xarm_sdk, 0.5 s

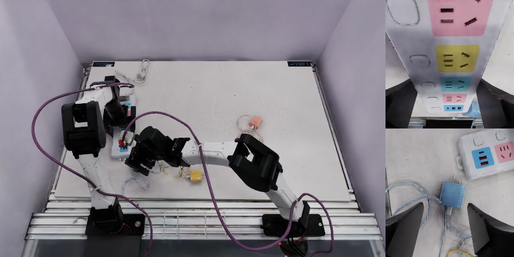R 213 242 81, 14 81 -57, 98 -18 0, 62. L 365 331 23, 0 -3 -100, 7 -100 3, 80. Camera -179 11 962, 52 3 -86, 1 -100 -3
right.set_servo_cartesian([213.0, 242.2, 81.1, -179.5, -55.0, 79.3])
right.set_gripper_position(630)
left.set_servo_cartesian([364.8, 331.4, 23.4, 178.4, 0.0, 4.2])
left.set_gripper_position(817)

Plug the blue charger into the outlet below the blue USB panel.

right.set_servo_cartesian([239.5, 246.8, 80.7, -179.8, -54.6, 69.5])
right.set_gripper_position(633)
left.set_servo_cartesian([366.8, 332.4, 23.4, 178.3, -0.1, 3.9])
left.set_gripper_position(641)
